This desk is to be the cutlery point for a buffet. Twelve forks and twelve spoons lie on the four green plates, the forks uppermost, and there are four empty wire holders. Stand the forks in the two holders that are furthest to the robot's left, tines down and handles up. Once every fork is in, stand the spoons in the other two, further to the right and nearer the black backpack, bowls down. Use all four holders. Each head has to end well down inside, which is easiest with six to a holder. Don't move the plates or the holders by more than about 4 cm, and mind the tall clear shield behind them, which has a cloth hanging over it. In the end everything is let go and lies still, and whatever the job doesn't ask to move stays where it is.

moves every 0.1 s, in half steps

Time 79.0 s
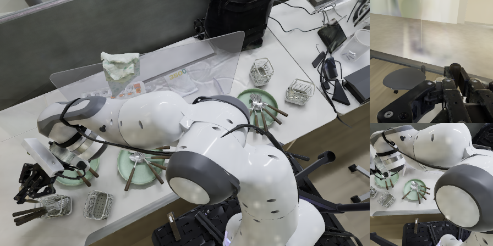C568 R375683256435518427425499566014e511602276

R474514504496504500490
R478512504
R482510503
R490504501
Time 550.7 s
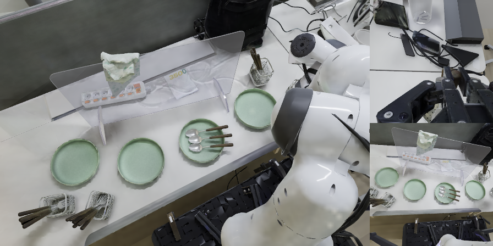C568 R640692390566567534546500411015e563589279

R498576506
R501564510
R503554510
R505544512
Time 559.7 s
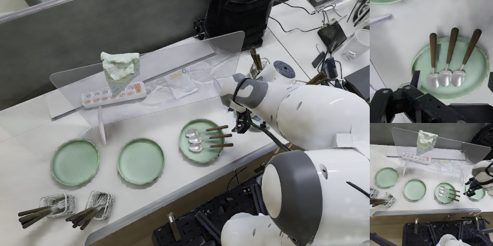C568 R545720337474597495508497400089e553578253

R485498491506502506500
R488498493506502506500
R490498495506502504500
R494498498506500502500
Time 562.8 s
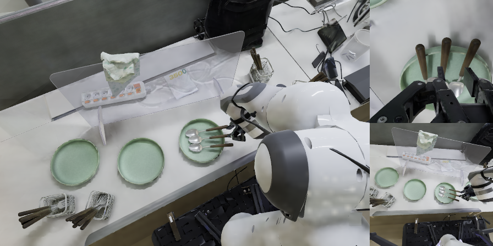C568 R546735330469595499505501400033e552581263

R511578509
R505554514
R499548516
R497542518
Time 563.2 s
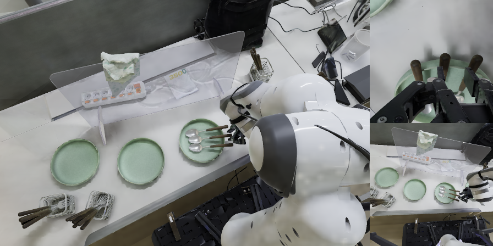C568 R547742330470595498506500400034e551584270

R495540516
R495538514
R497536514
R497534514
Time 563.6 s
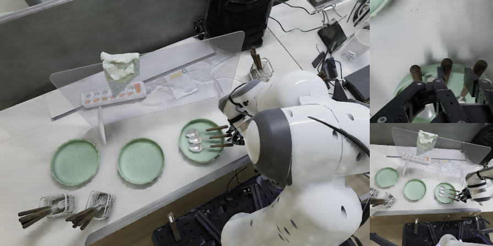C568 R547746330470596499506500400034e551586274

R495534514
R495534514
R495530512
R495524512
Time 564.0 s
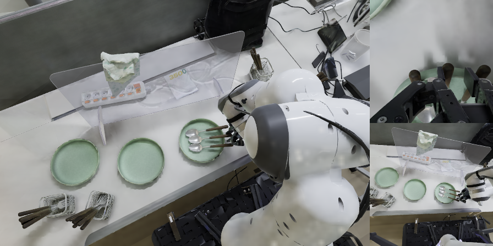C568 R547748330471596498506500400034e551587276

R495520512
R495516514
R495514514
R495514512
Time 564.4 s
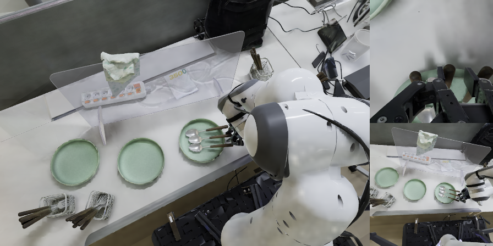C568 R547749331470595498506500400034e551588277

R495514510
R498512506
R498506504
hold
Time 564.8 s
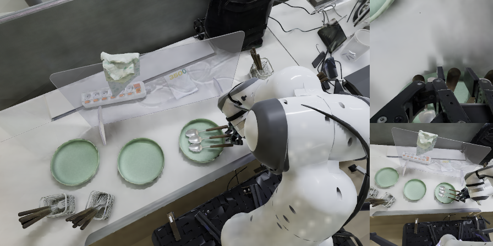C568 R546751332469595498506500400034e552589279

hold
R500496500
R500496498
R500496498
R500496498
R500496498
R500496498
R500496498
R500496498
R500496498
R500496498
R500496498
R500496498
R500496498
R500496496
R500498496
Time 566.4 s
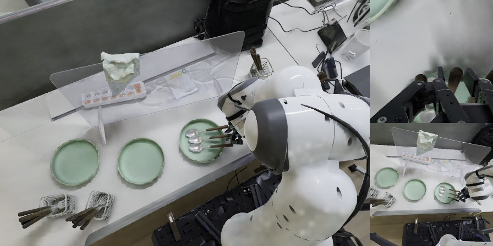C568 R546751332469595498506500400034e552589279

R500498494
R500500496
hold
hold
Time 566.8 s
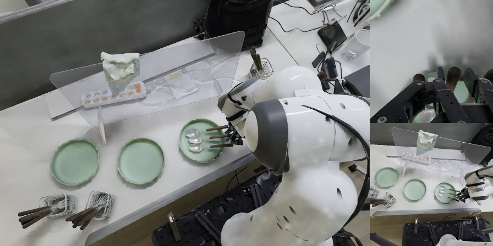C568 R546750332469595498506500400034e552589279

hold
hold
R500500500500500500466
R500500500500500500466
R500500500500500500470
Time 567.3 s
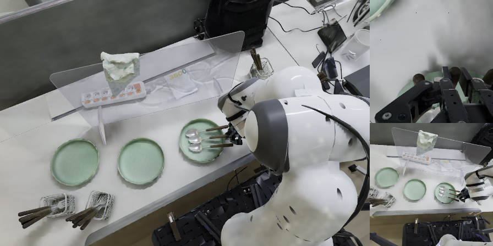C568 R546750332469595498506500400018e552589279

R500500500500500500481
R500500500500500500485
R500500500500500500485
R500500500500500500485
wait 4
R500492500
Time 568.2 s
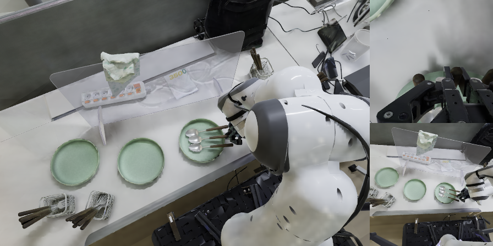C568 R546750332469595498506500400015e552589279

R500484500
R500468500
R500456500
R502436500498500498490
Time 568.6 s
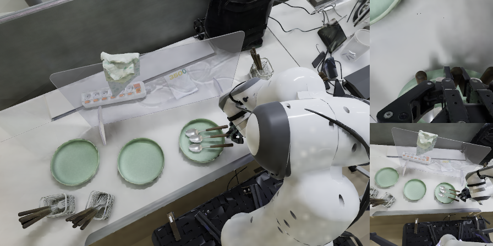C568 R547748332470595499507501400015e552588277

R506422500
R521416508499498492490
R533414513499498488490
R549420518499496482490
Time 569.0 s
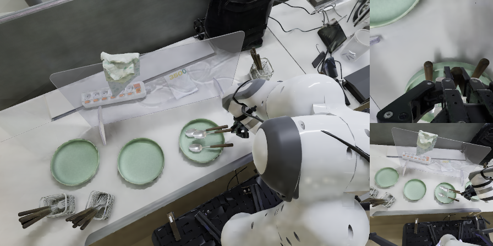C568 R551738335473596499509501400015e552583268

R556428522500494478490
R562438525500494476490
R566444529500494474490
R568448535500494474490
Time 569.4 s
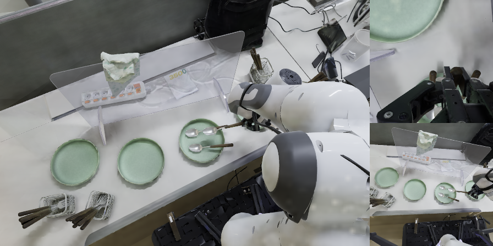C568 R562727339487599500514502401015e554579259

R571450541500494474490
R573450548500494474490
R574452550500494472490
R576452550502494472490
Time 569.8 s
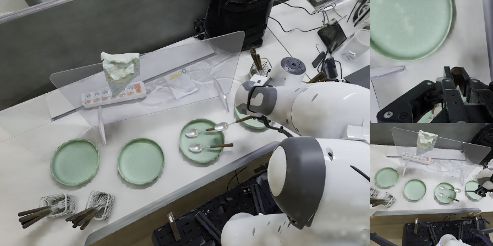C568 R572720345500600502520502402015e555578256

R578452550502494470490
R578450550502494470490
R580450550502494470490
R582448552504496470490
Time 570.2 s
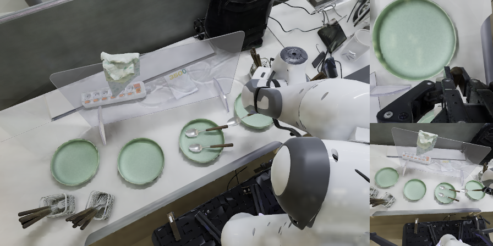C568 R582713351513599505525501403015e556578255

R584450553504496470490
R584450553504496470490
R584450553504496470490
R584450554506496470490
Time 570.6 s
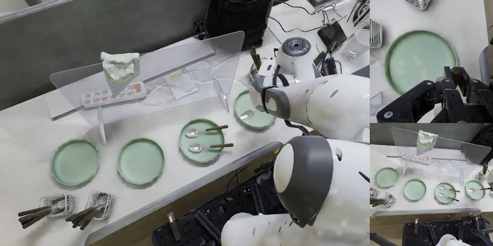C568 R592706357525597509529501404015e557578255

R584452556506494470490
R586454559506494472490
R586458561506496472490
R588460563508496471490
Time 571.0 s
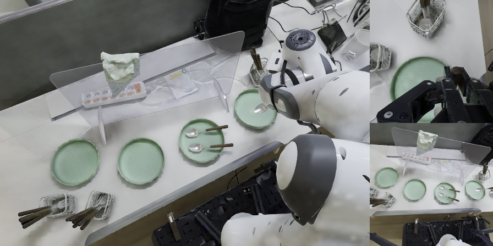C568 R604697364537592515535501406015e558578255

R587466567508496471490
R587470571508494471490
R586474577510494471490
R588480581512492469490
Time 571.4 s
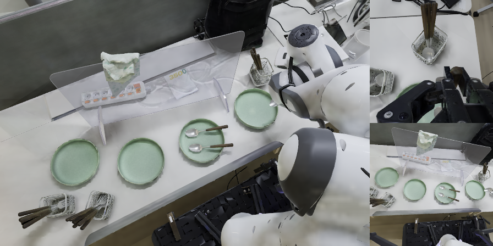C568 R616690370549585520538500408015e559579257

R588484583514492469490
R590490585514492469490
R588496585514492469490
R567504571512494477490
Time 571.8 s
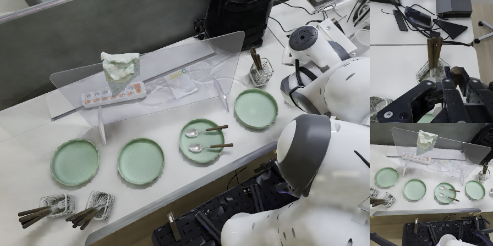C568 R627686378559576527543499410015e560581263

R559510567511494481490
R553514562509496485490
R554514560509496485490
R546514556509496489490
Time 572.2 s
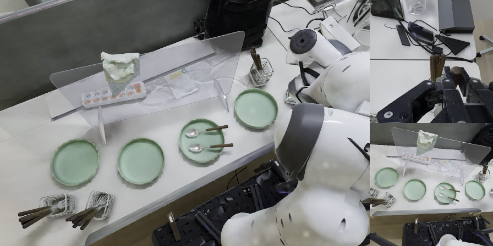C568 R633686382564571531544499410015e561583268

R540516551507496490490
R537518547507498492490
R533518543504498494490
R529518540504498494490
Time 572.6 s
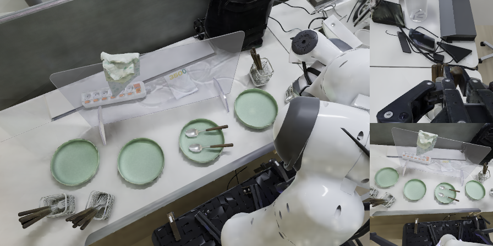C568 R637686385566568532545499411015e561585271

R525518538504498496490
R525520536504498496490
R526520534
R524520532
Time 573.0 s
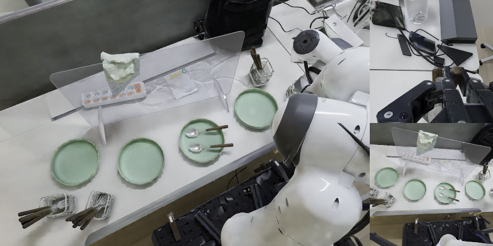C568 R640687387566567533545499411015e562586274

R520518530
R514516529
R510516527
R508516527
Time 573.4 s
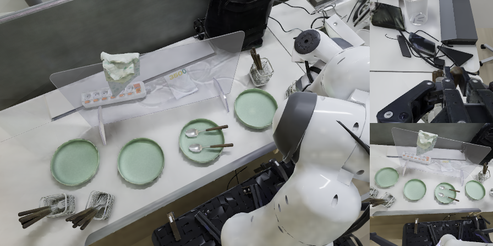C568 R641687388567567533545499411015e562587275

R508516525
R508514521
R507512517
R503506510
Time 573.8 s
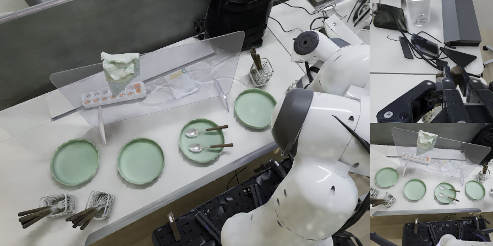C568 R642689390567566534546500411015e563589278

R500500506
R498496500
R496494498
R496496496
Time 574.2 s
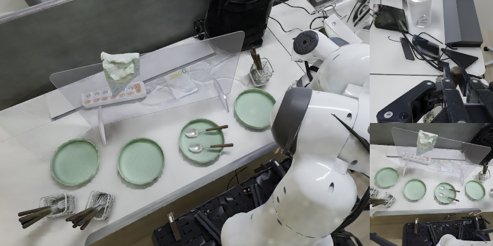C568 R642689391567566534546500411015e563589279

R496496494
R496496494
R498496494
R498496494
R498496494
R496496494
R496498494
R496500494
R497502492
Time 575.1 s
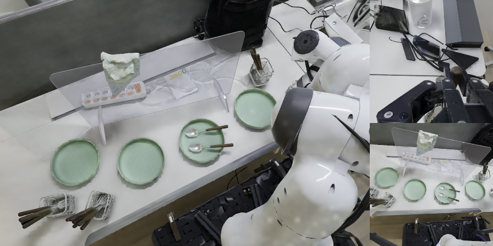C568 R642688391567566535546500411015e563589278

R499504492
R498502494
hold
hold
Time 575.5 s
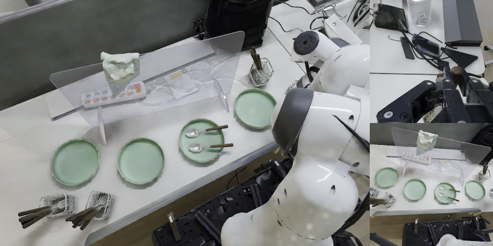C568 R642689391567566534546500411015e563589278

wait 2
R502516500
R504532500
R500550500
R498566502
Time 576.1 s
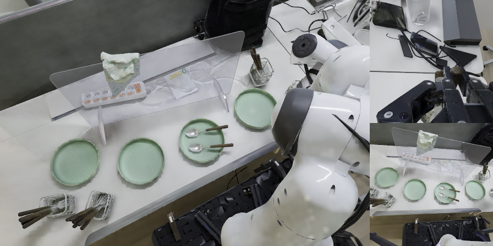C568 R642692389567566534546499411015e563589278

R496576506
R493576510
R493564512
R495554514
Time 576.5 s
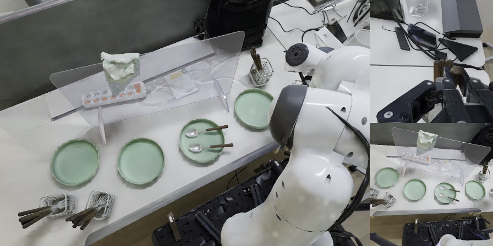C568 R640701388567567533545498411015e563591282

R499542516
R501536516
R503532516
R503530516
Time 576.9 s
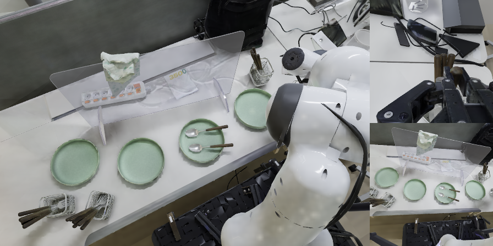C568 R639704387567567533545499411015e562593284

R503530516
R503530516
R503530518
R505526518
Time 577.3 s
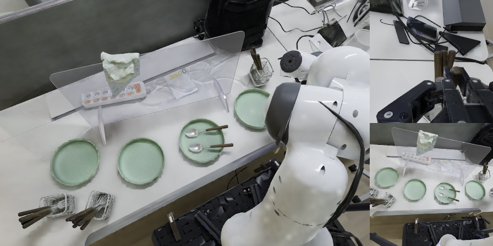C568 R638707387567567533545499411015e562594285

R507520519
R506516521
R508512521
R508512521
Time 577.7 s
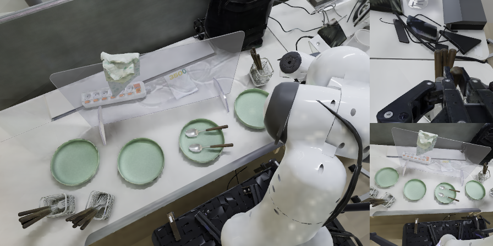C568 R638708387567567533545499411015e562594285

R507510519
R505508516
R503504510
R502500506
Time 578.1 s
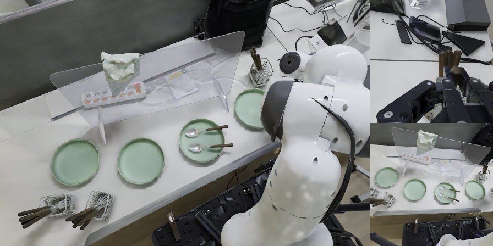C568 R639710389567566534546500411015e561597288

hold
R500496496
R498496496
R498498496
R498498496
R498498496
R498498496
R498498496
R498498496
R498498496
R498498496
R498498496
R498498496
R498498496
R498498496
R498500494
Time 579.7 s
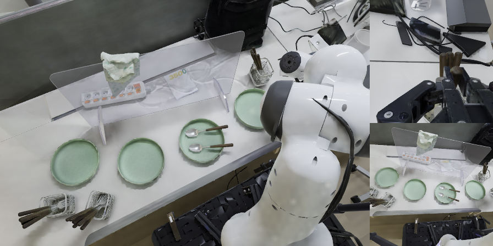C568 R640709390567566534546500411015e561597288

R498500496
hold
hold
hold
hold
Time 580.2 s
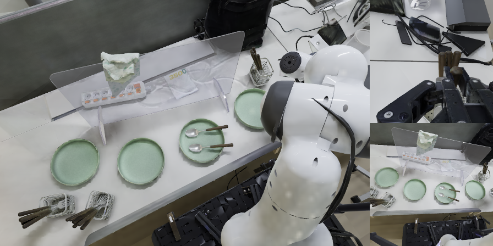C568 R639709389567566534546500411015e561596288

R500500500500500500515
R500500500500500500515
R500500500500500500515
R500500500500500500506
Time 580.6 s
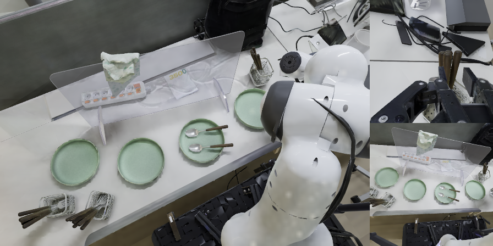C568 R639709389567566534546500411030e561596288

hold
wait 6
R494488498
R488476495
R479454488
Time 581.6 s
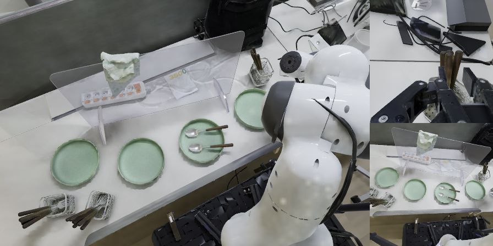C568 R639708389566566535546501411030e561595286

R469436480498500502500
R452438466493502510500
R435448453489506517500
R424480442484508523505
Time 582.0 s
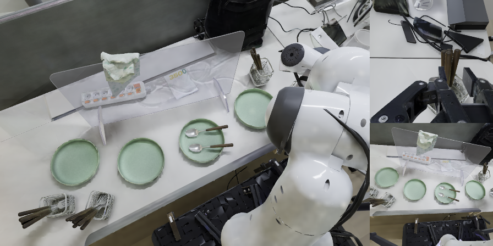C568 R634700388564569534546502411030e561590280

R419508436480508529505
R419530434479508533510
R423540434479508533506
R425542434481508533510
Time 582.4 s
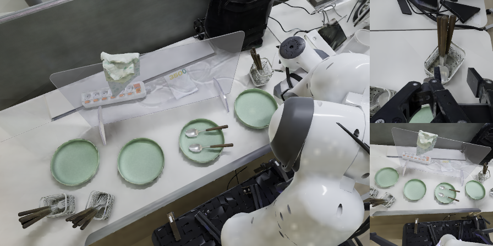C568 R620703379553581525542501409042e560585272

R425538436481508533505
R425534436483508533509
R422528438483510533505
R423524436485510533511
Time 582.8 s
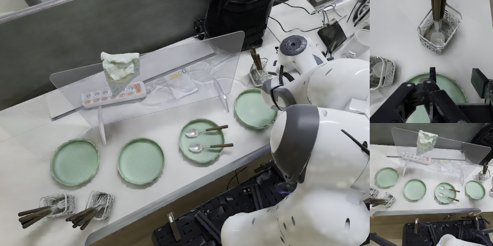C568 R609708372541589518538501408052e560583269

R421520436485510533506
R421518436487510533511
R421518436488510531506
R423518436488510531510
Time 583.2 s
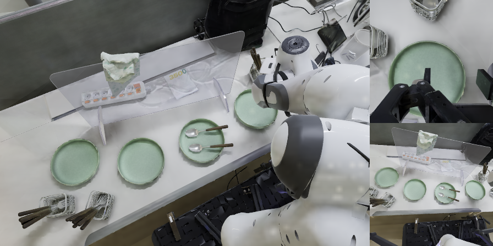C568 R596711363526596509533500405065e558581264

R420518438488512531505
R420516438490512531510
R420514440492512529505
R420514438492512529511
